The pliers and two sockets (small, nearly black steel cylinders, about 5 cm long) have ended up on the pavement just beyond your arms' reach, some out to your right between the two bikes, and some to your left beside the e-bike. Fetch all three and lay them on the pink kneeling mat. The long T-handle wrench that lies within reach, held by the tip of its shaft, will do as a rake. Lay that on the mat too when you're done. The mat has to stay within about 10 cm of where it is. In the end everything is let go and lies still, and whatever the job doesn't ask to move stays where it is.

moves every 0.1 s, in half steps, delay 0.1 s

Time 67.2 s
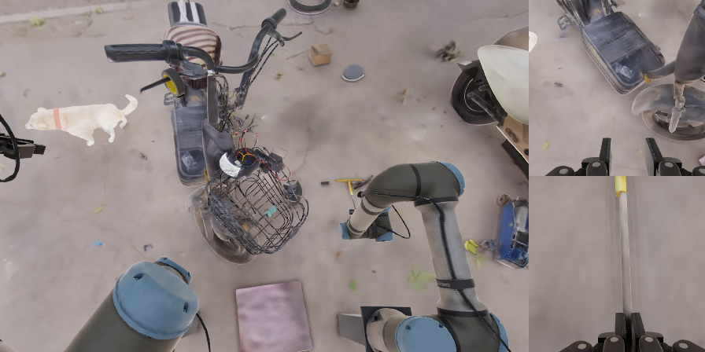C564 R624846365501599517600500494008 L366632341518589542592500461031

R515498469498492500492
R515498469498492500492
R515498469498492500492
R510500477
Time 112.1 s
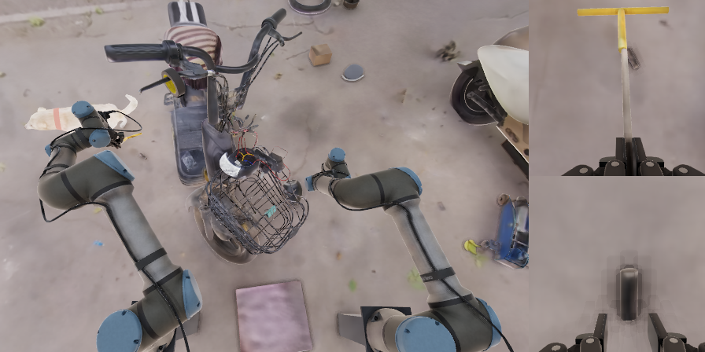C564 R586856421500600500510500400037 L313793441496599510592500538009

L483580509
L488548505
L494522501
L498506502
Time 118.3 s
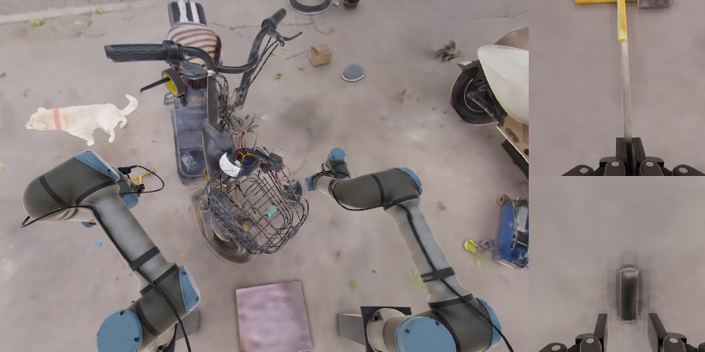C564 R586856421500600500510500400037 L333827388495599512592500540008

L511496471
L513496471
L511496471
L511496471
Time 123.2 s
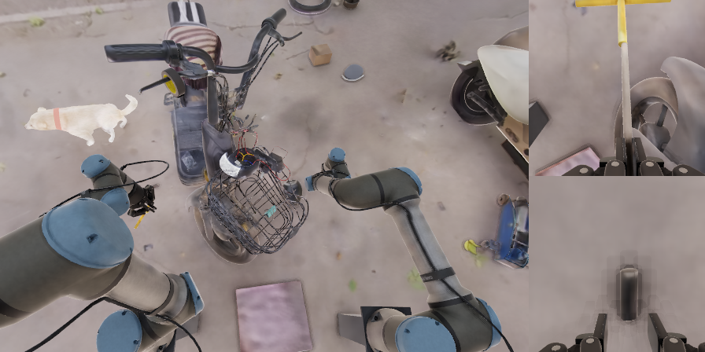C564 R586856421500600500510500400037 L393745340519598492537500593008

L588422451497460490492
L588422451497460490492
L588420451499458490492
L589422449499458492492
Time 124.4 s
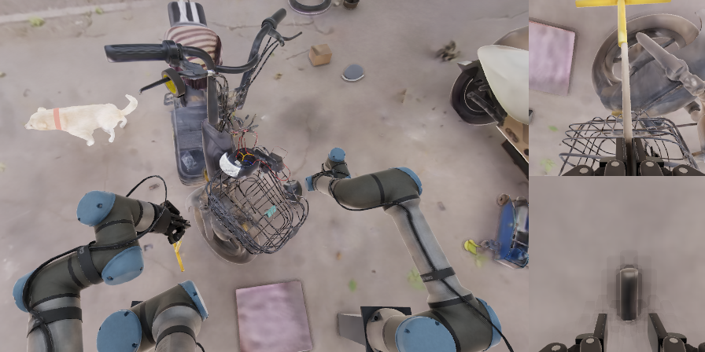C564 R586856421500600500510500400037 L440702312533593515460500591008

L583420445502458496492
L583420443502458496492
L581420443502458498492
L579420445502458498492
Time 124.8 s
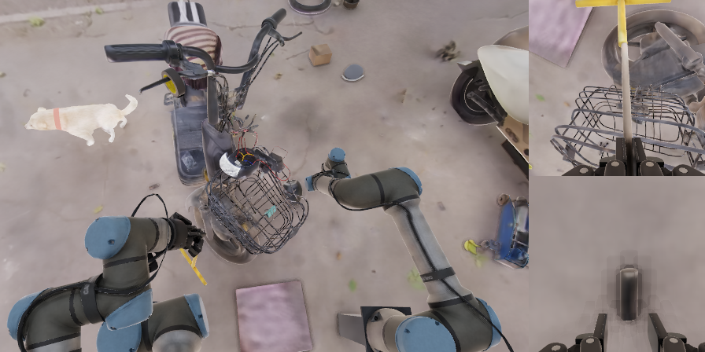C564 R586856421500600500510500400037 L456688302530592525437500577008

L579420443502458498492
L577422440502458498492
L578422438502458498492
L577422440502456498492
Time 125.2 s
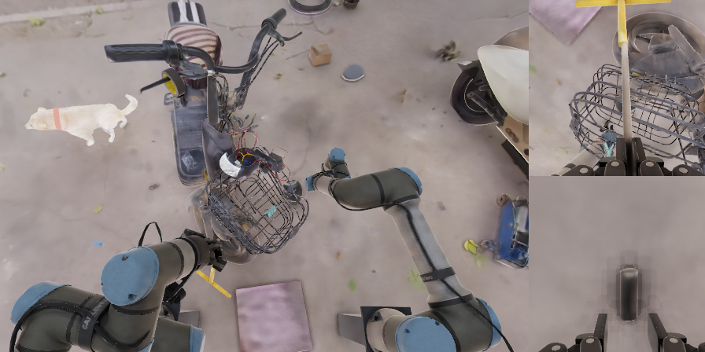C564 R586856421500600500510500400037 L470673291523591533418500558009

L577422440502458498492
L575422440502458500492
L561436449500466500492
L550450460500474500492
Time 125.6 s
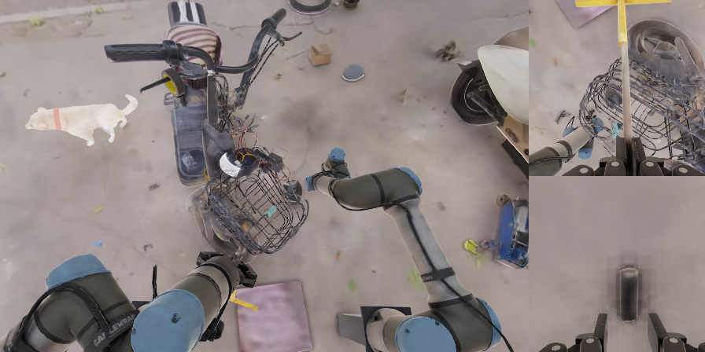C564 R586856421500600500510500400037 L485658279513591540405500531008

L524476480500486500492
L511488491
hold
hold
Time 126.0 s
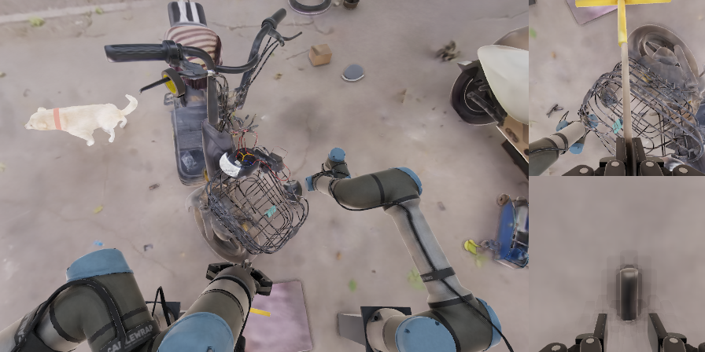C564 R586856421500600500510500400037 L488655277510591540403500526008

L506504501500502500492
L524518504500508504492
L549544508497520508492
L575572511495530516492
L593600510494540520492
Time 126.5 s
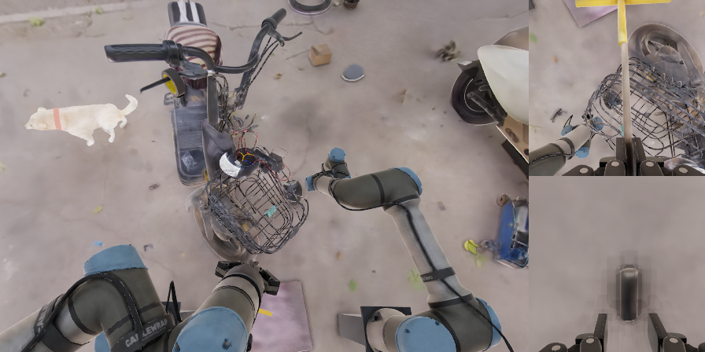C564 R586856421500600500510500400037 L494659278511592539406497533008

L608626505492546523492
L615654496492554523492
L616678484490560525492
L607702469490566527492
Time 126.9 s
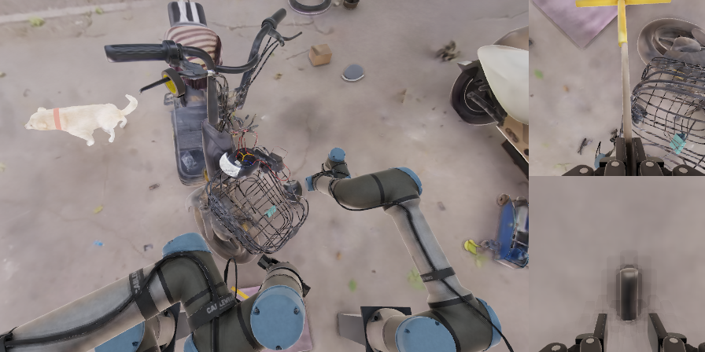C564 R586856421500600500510500400037 L514683279508595531421487560008

L594720454487568529492
L578736438487570529492
L557744425488572527492
L531746414486572525492
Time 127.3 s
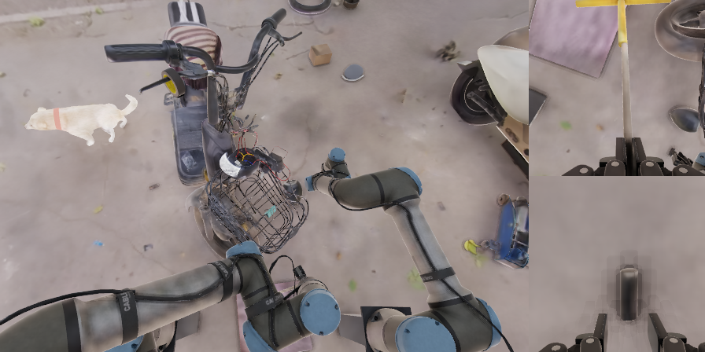C564 R586856421500600500510500400037 L531723270503598522456482588008

L504740406486570525492
L480730404486568523492
L460714402486564521492
L446694407484560519492
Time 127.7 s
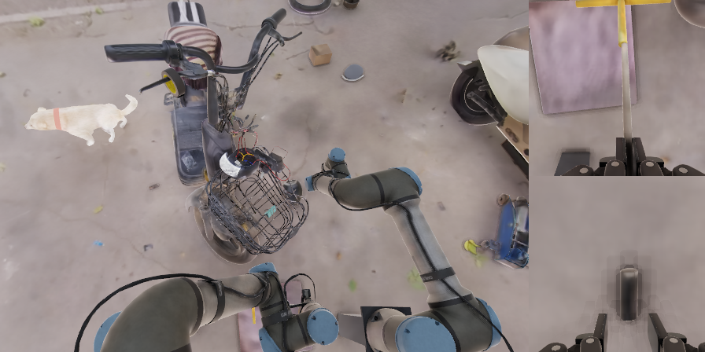C564 R586856421500600500510500400037 L532766254496599513501487599008

L437668414487554517492
L434640426489546513492
L439610441491536511492
L450580456493528509492
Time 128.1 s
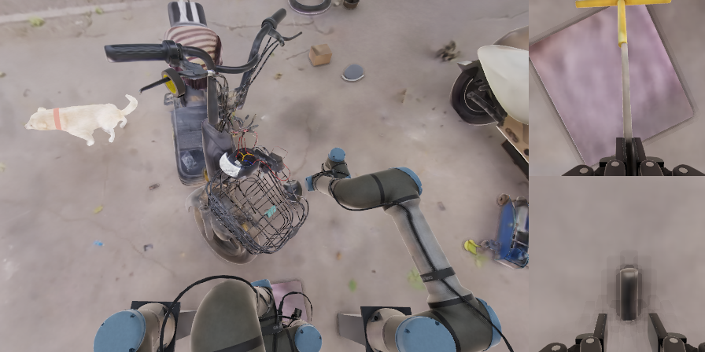C564 R586856421500600500510500400037 L521795239490599508534496594008

L468548473496518506492
L483522487498508502492
L494506496
L496502498
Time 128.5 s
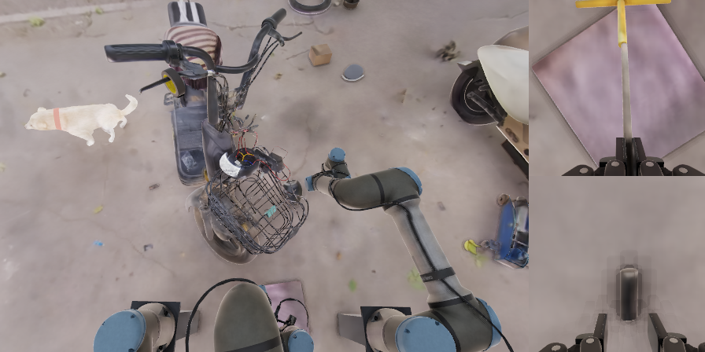C564 R586856421500600500510500400037 L516804234488599506544500590008

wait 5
L506508495
L515516491
L521522488
L521522488
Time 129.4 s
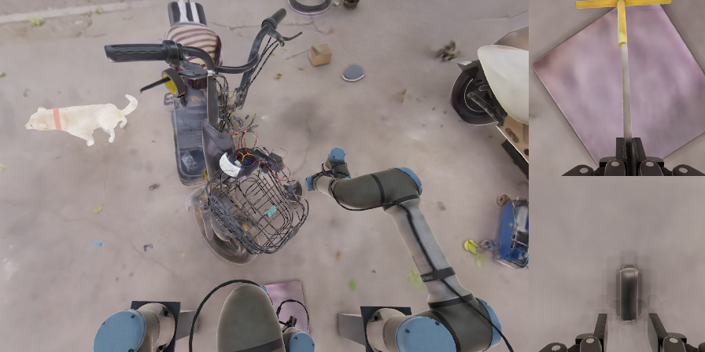C564 R586856421500600500510500400037 L517806233487599506544500590008

L521522486
L517518489
L517518489
L517520489
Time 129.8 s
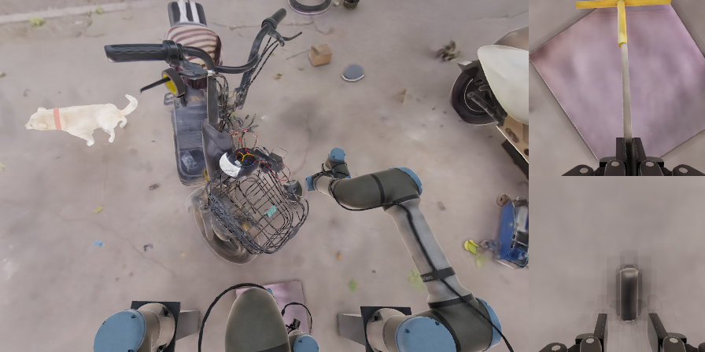C564 R586856421500600500510500400037 L520809231487599506544500590008

L521522488
L519522488
L521522488
L517518489
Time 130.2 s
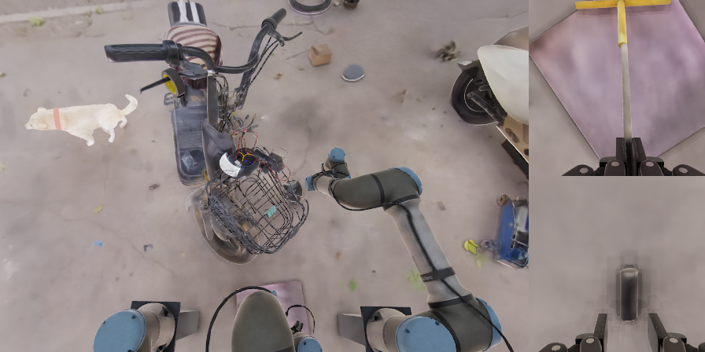C564 R586856421500600500510500400037 L524813229487599506544500590008

L510518495
L504518498
L510524497
L517524493
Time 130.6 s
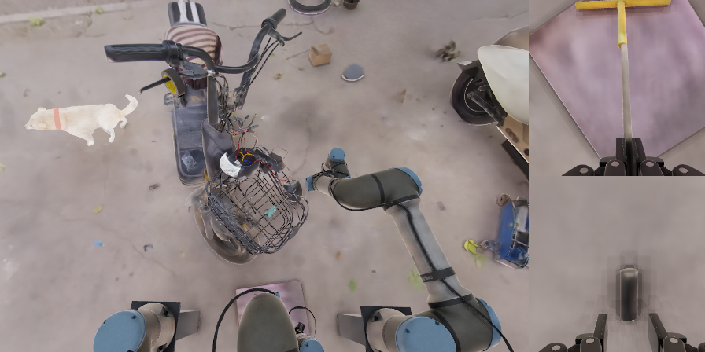C564 R586856421500600500510500400037 L525817227487599506544500590008

L517520491
L515520493
L517522493
L519526492
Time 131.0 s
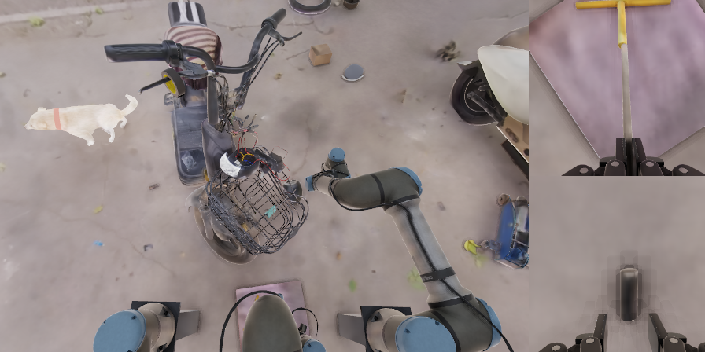C564 R586856421500600500510500400037 L528821226487599506544500590009

L519526490
L519526490
L517522493
L515524493498502498492
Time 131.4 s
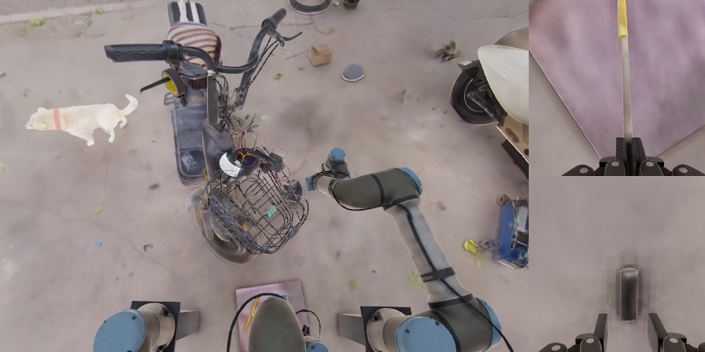C564 R586856421500600500510500400037 L531826224487599506544500590009

L515526493
L517528491496502496492
L517528493499500494492
L517528493497500494492
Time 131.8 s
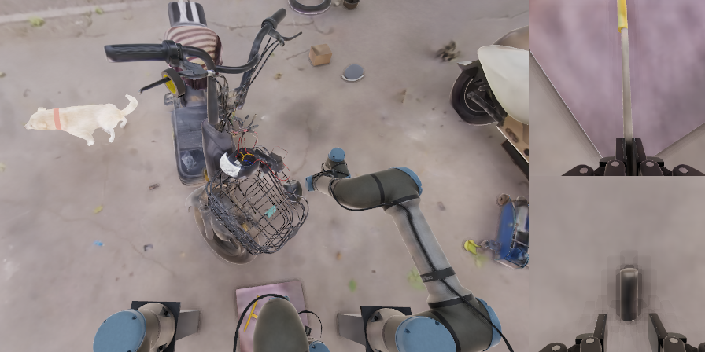C564 R586856421500600500510500400037 L534830223489599505544500590009

L514524495
L512524495498500496492
L512526497
L512532495499500494492
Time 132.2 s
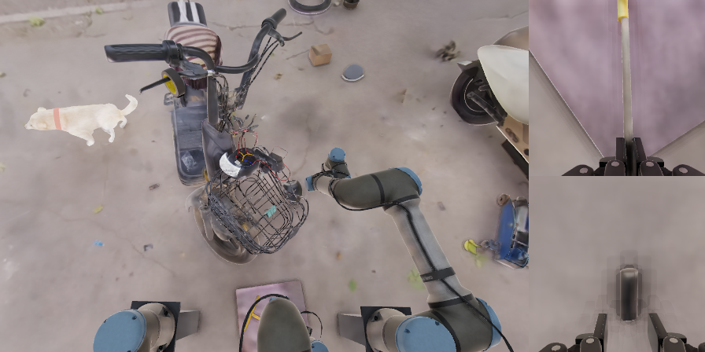C564 R586856421500600500510500400037 L536835222492600504544500590009

L513532493
L513530493497500494492
L512524497
L510524497496500496492
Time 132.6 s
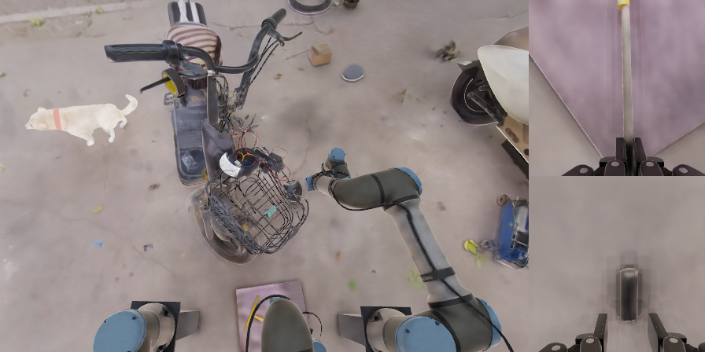C564 R586856421500600500510500400037 L538840221495600503544500590009

L510528499498500496492
L508532499496500496492
L508532499499500494492
L508532499
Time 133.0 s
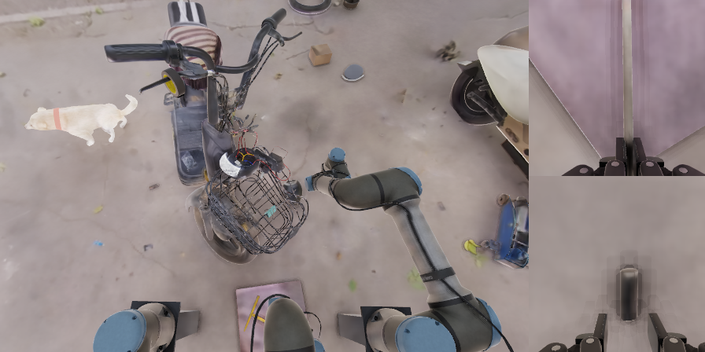C564 R586856421500600500510500400037 L539846220498600501544500590009

L508526499498500496492
L506526499
L504528498
L506532499
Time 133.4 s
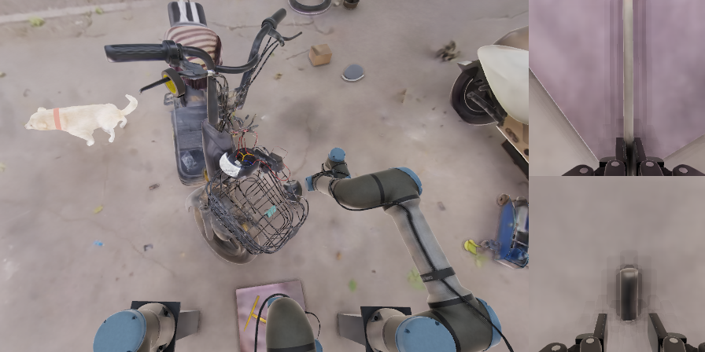C564 R586856421500600500510500400037 L540851220500600500544500590009

L504532498
L504528498
L502522500
L502516500
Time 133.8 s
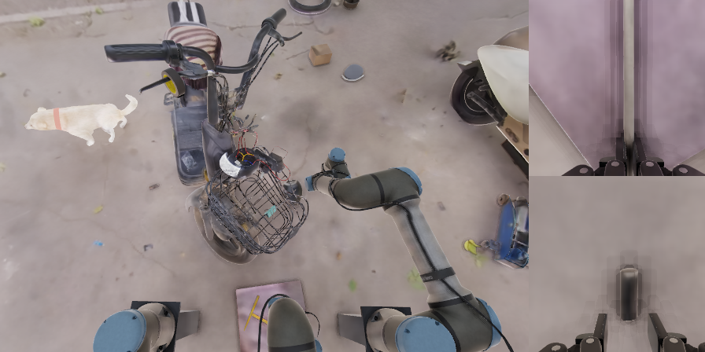C564 R586856421500600500510500400037 L541856220500600500544500590009

L502508500500500500528
L502504500500500500528
L502500500500500500528
L502500500500500500518
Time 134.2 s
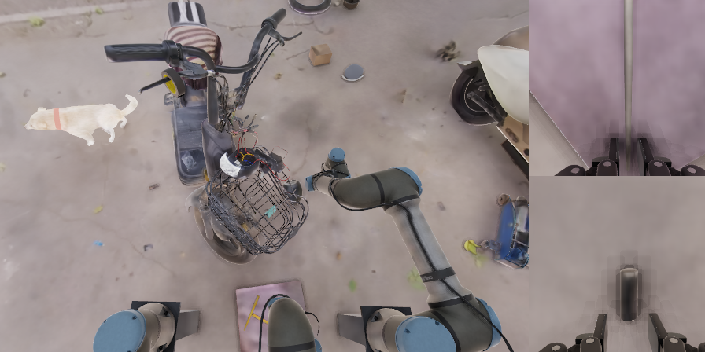C564 R586856421500600500510500400037 L541858220500600500544500590025

L502500500500500500505
hold
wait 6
L500480500
L500462500
